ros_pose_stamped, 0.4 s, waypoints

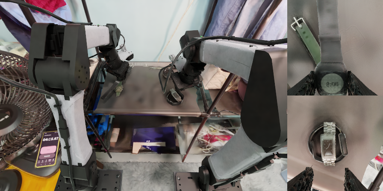R 340 -131 108, 30 5 -95, 39 -92 8, 36. L 435 134 76, 22 -13 -97, -49 -87 0, 37. Camera -88 7 573, 63 2 -77, 3 -100 -1
right_pose: {position: {x: 0.3402, y: -0.1306, z: 0.1077}, orientation: {x: 0.967, y: 0.204, z: 0.153, w: 0.007}}
right_gripper: {position: 0.0362}
left_pose: {position: {x: 0.4349, y: 0.1338, z: 0.0762}, orientation: {x: 0.959, y: -0.253, z: 0.125, w: 0.035}}
left_gripper: {position: 0.0374}

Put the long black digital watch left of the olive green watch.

right_gripper: {position: 0.0352}
left_pose: {position: {x: 0.4661, y: 0.2089, z: 0.0428}, orientation: {x: 0.992, y: -0.014, z: 0.127, w: 0.009}}
left_gripper: {position: 0.0345}
